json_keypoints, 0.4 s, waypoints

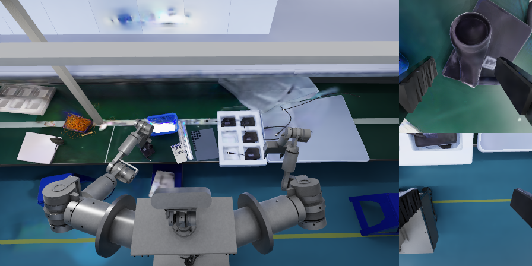R 406 -543 255, -4 -3 -100, -1 -100 3, 96. L 599 335 69, 0 -1 -100, -89 45 0, 60. Camera -142 -40 1563, 49 -2 -87, -1 -100 1
{"right": {"points": [411.0, -539.9, 375.3, 406.8, -485.0, 253.9, 405.2, -600.9, 257.0]}, "left": {"points": [598.9, 336.0, 188.9, 563.2, 353.3, 68.8, 634.9, 317.1, 69.1]}}

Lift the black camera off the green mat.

{"left": {"points": [596.3, 334.8, 176.6, 560.8, 352.2, 56.5, 631.9, 316.2, 56.7]}}
